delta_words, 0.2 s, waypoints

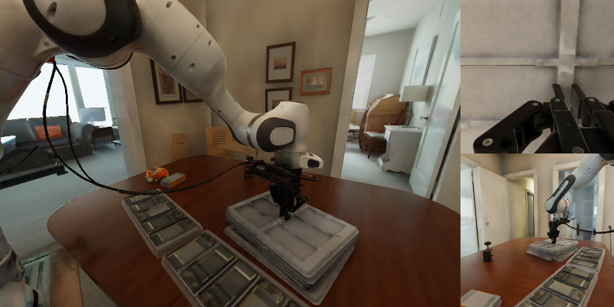R 169 359 510, -1 100 -3, -58 2 81, 16. Camera 438, 0 29 96, 100 2 0

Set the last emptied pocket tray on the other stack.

R right 1 down 1 away 4 tipaway 0 close 16
